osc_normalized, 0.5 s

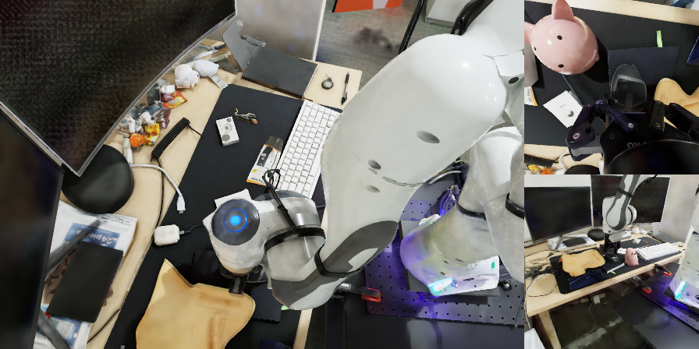R 447 62 37, 1 0 -100, 11 99 0, 80. Camera 396 226 839, 3 -46 -89, -100 -6 0

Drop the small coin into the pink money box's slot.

[0.001, -0.001, 0.048, 0.000, 0.000, 0.000, -0.82]
